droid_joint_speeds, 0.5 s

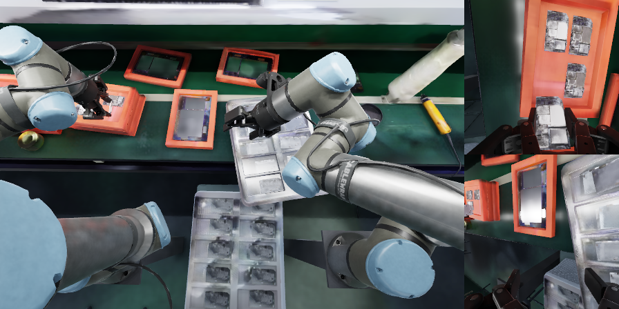R joints -41 -88 -132 -22 114 55, 340 -5 172, -1 57 -82, 0 -82 -57, 88. L joints -62 -84 -129 -48 85 -62, 447 417 128, 19 1 -98, 98 -2 19, 43. Camera 64 5 751, 34 1 -94, 1 -100 0

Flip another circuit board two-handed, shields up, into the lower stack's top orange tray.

[0.00, 0.00, 0.00, 0.00, 0.00, 0.00, 0.00, -0.35, -0.20, -0.07, 0.47, 0.65, -0.24, 0.63]
